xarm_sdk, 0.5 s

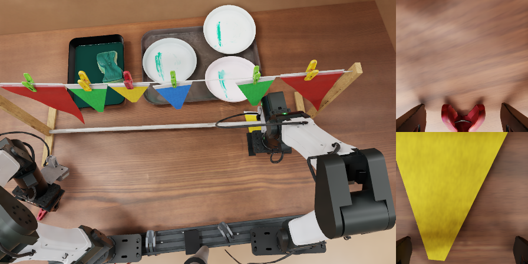R 270 -223 14, 6 0 -100, 2 -100 0, 76. L 131 434 15, -36 15 -92, -39 -92 0, 59. Camera 50 -6 853, 32 -2 -95, -5 -100 0
right.set_servo_cartesian([270.5, -223.2, 13.7, 179.8, -3.2, 0.9])
right.set_gripper_position(686)
left.set_servo_cartesian([130.7, 433.7, 15.0, 179.9, 23.0, -22.8])
left.set_gripper_position(529)

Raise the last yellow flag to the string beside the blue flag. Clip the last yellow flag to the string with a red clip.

right.set_servo_cartesian([268.8, -221.8, 13.3, 180.5, -2.8, 0.8])
right.set_gripper_position(125)
left.set_servo_cartesian([130.6, 433.7, 15.0, 179.9, 23.0, -22.8])
left.set_gripper_position(0)
